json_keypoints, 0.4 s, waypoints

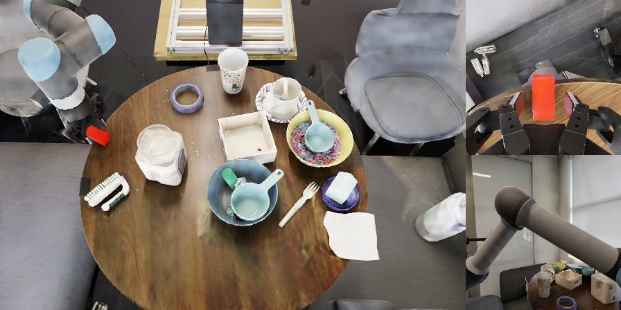R 644 -349 39, -1 1 -100, -89 45 1, 55. Camera 1110 33 815, -45 0 -89, -1 100 1
{"arm": {"points": [644.5, -349.7, 159.2, 677.2, -365.5, 38.9, 610.4, -332.1, 39.5]}}

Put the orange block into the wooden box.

{"arm": {"points": [645.6, -348.1, 150.5, 678.2, -364.0, 30.2, 611.3, -330.6, 30.9]}}
